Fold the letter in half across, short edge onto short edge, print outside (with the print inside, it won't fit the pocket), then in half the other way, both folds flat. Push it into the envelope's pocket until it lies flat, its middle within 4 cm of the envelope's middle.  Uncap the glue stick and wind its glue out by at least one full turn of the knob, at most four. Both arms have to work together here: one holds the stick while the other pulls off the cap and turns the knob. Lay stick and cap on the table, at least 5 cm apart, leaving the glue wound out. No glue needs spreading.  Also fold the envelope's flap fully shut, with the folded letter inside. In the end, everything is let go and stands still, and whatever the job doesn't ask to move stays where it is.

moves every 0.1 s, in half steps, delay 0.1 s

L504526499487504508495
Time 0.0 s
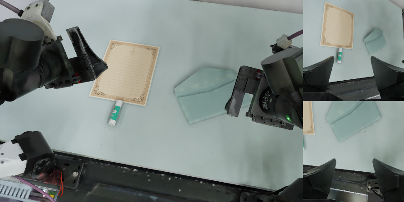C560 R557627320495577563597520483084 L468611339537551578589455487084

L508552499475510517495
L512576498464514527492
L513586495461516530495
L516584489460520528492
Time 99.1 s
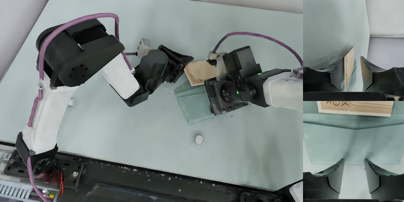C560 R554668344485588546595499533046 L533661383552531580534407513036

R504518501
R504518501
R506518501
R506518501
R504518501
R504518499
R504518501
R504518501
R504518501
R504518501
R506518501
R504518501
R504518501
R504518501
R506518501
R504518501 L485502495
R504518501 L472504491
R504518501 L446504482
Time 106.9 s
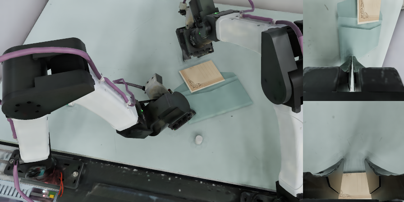C560 R537669394483585550595500532046 L534668340550558564561423522000

R503508495 L484524493496502511500
R503508495 L483524495496502511500
R503506495 L485524495496502511500
R503506495 L484524493496502511500
R503508495 L484524493496502511500
R503506495 L484524493496502511500
R505506485 L484524493496502511500
R510506476 L484524493496502511500
R512506467 L484524493496502511500
R516506456 L484524493496502511500
R519506448491502496500 L484524493496502511500
R521506439487502496500 L484524493496502511500
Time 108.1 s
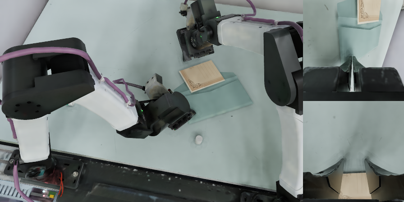C560 R537669394482582554594500533046 L534668340550558564561423522000

R522504435487502494500 L484524493496502511500
R522504431487502494500 L484524493496502511500
R521504429489502496500 L484524493496502511500
R520504431491502498500 L484524493496502511500
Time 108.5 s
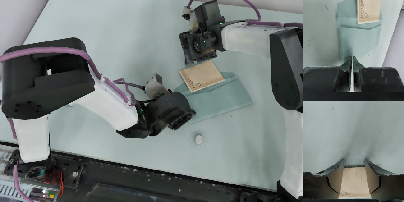C560 R539669390481582555594500533046 L534668340550558564561423522000

R520502433496502499500 L484524493496502511500
R517500438500502500500 L484524493496502511500
R517500440502502502500 L484524493496502511500
R516500442504502501500 L484524493496502511500
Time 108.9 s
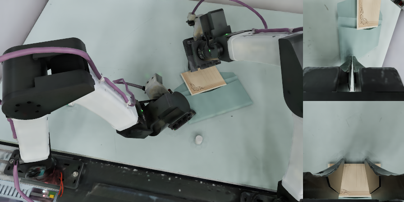C560 R541669384480579558595500533046 L534668340550558564561423522000

R514500444504502501500 L484524493496502511500
R514498444502502502500 L484524493496502511500
R516500442 L484524493496502511500
R515500440496502499500 L484524493496502511500
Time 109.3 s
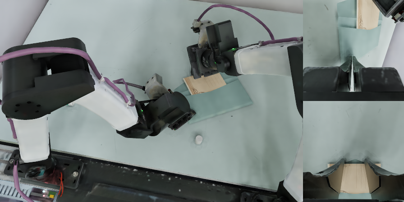C560 R543668380478573565595500532046 L534668340550558564561423522000

R518498432491500498500 L484524493496502511500
R518500423487500496500 L484524493496502511500
R518504421485500495500 L483524495496502511500
R514504432485500497500 L483524495496502511500
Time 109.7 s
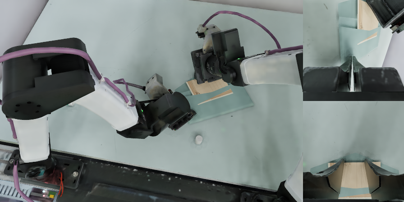C560 R546668374479572567595499532046 L534668340550558564561423522000

R511504439487500496500 L483524495496502511500
R507506448487500496500 L483524495496502511500
R507506450485500497500 L483524495496502511500
R505506450486500499500 L483524495496502511500
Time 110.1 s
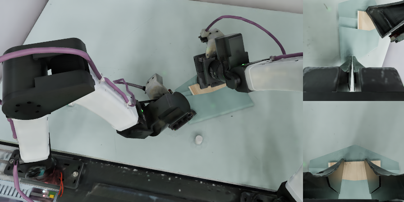C560 R547668371479572567595499532046 L534668340550558564561423522000

R508506446486500499500 L483524495496502511500
R507506442485500497500 L483524495496502511500
R507506448485500497500 L483524495498502511500
R506506454485500497500 L483524495496502511500
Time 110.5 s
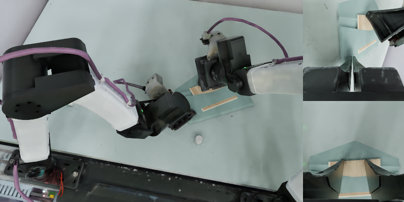C560 R548667369479572567595499532046 L534668340550558564561423522000

R505506460487500496500 L483524495496502511500
R503506461487500496500 L483524495496502511500
R503506461487500496500 L482524493496502511500
R503506463487500496500 L483524495496502511500
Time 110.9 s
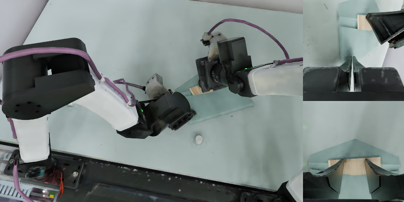C560 R548667368479572566595499532046 L534668340550558564561423522000

R504506467487500498500 L483524495496502511500
R501506473489500498500 L483524495496502511500
R499506482491500498500 L482524493496502511500
R498506488494500499500 L482524493496502511500
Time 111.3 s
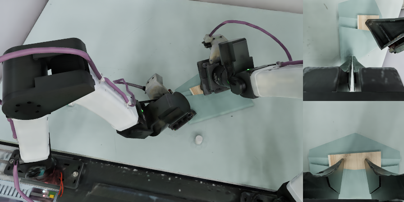C560 R549668365480574564595499531046 L534668340550558564561423522000

R497504493 L483524495496502511500
R497504494 L483524495496502511500
R497502496 L483524495496502511500
R496502499 L483524495496502511500
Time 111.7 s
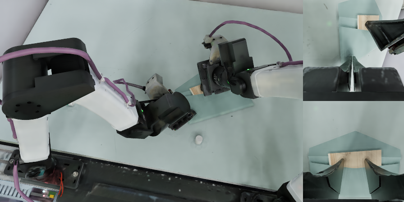C560 R549668364480575563595499531046 L534668340550558564561423522000

R496502499 L482524493496502511500
R496502499 L483524495496502511500
L482524493496502511500
R495488505496498499500 L483524495496502511500
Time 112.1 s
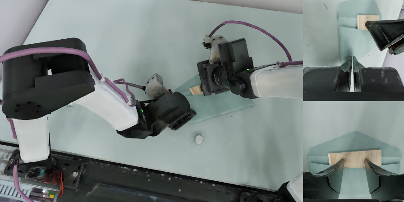C560 R549668364480575563595499530046 L534668340550558564561423522000

R494474511491498498500 L483524495496502511500
R490470524489498498500 L483524495496502511500
R488464543493500497500 L482524493496502511500
R482466564500500500500 L483524495496502511500
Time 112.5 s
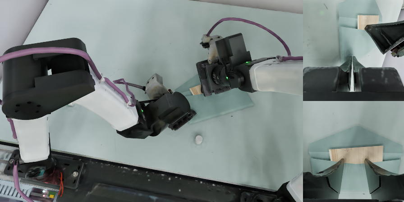C560 R549667362483582555595499531046 L534668340550558564561423522000

R478466577506500501500 L483524495496502511500
R479464575513500504500 L483524495496502511500
R479468575518500507500 L483524495496502511500
R479472575520500507500 L483524495496502511500
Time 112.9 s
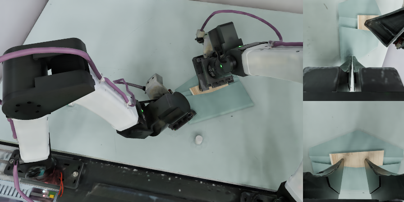C560 R548668364485587547595499531046 L534668340550558564561423522000

R481470575522500508500 L483524495496502511500
R483478572524500508500 L482524493496502511500
R485484564524500508500 L483524495498502511500
R485484564524500508500 L483524495498502511500
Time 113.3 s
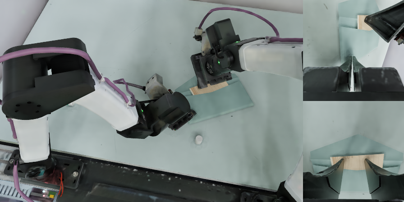C560 R547668366486588545595499532046 L534668340550558564561423522000

R485490564524500508500 L483524495496502511500
R485494564524500508500 L483524495496502511500
R485500564524500508500 L483524495496502511500
R485506564524500508500 L482524493496502511500
R485506564524500508500 L483524495496502511500
R485504564524500508500 L483524495496502511500
R485504564524500508500 L483524495496502511500
R485504564524500508500 L483524495496502511500
R485504564524500508500 L483524495496502511500
R485504564524500508500 L482524493496502511500
R485504564524500508500 L482524493496502511500
R485504564524500508500 L483524495496502511500
R485504564524500508500 L483524495496502511500
R485504564524500508500 L482524493496502511500
R485504564524500508500 L483524495496502511500
R485504564524500508500 L482524493496502511500
R485504564524500508500 L483524495496502511500
R500500500500500500500 L483524495496502511500
L483524495496502511500
L482524493496502511500
R499500504 L482524493496502511500
R501478504509500502500 L483524495496502511500
R503456504515500505500 L483524495496502511500
R502442510520500507500 L483524495496502511500
R499430527524502508500 L482524493498502511500
R489424559530502511500 L483524495498502511500
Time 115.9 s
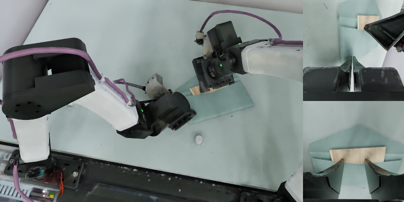C560 R548667361487590542595499532046 L534668340551558564561423522000

R484426576532502510500 L483524495496502511500
R480428587535502512500 L483524495498502511500
R477428596535502512500 L483524495498502511500
R479438593533502512500 L483524495498502511500
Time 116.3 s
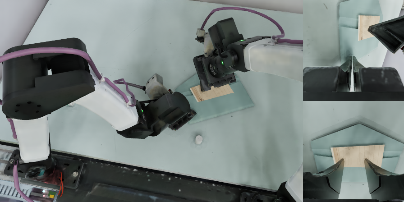C560 R548664363486589543595499532046 L534668340551558564561423522000

R480450587530502511500 L483524495496502511500
R481458585528502509500 L483524495496502511500
R483460583528502509500 L483524495498502511500
R482456581528502509500 L483524495498502511500
